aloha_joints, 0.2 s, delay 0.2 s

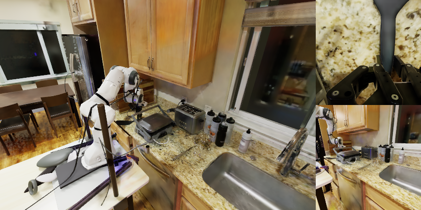R joints 18 45 16 -106 -16 146 56, 500 346 261, -8 1 -100, 22 98 -1, 23. Camera -226 -831 1089, 58 69 -44, 76 -65 0
[0.321, 0.785, 0.271, -1.856, -0.273, 2.557, 0.970, 0.27]

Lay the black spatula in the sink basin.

[0.308, 0.685, 0.297, -1.933, -0.252, 2.534, 0.984, 0.01]
